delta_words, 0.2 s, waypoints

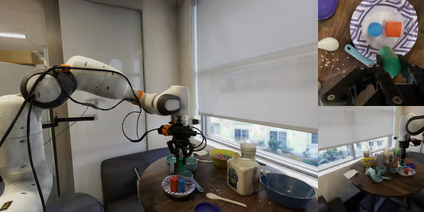R 93 310 693, 0 100 0, -84 0 54, 30. Camera 439, 0 7 100, 100 3 0

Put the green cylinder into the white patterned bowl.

R right 1 down 21 near 2 tipaway 0 close 29
